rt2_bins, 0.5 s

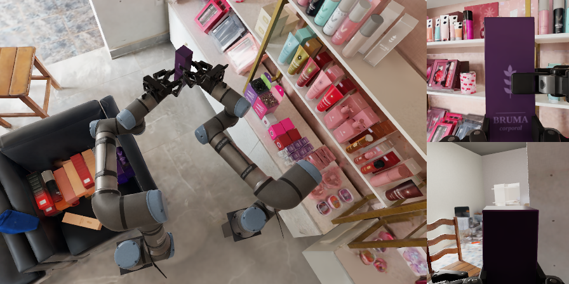R 651 -98 631, 82 58 0, 58 -81 -7, 48. L 644 -69 588, 57 -82 5, -82 -57 0, 45. Camera -45 82 1520, 34 -21 -92, -26 -96 12

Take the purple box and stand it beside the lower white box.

0 127 127 129 128 128 127 234 128 128 128 128 128 128 47
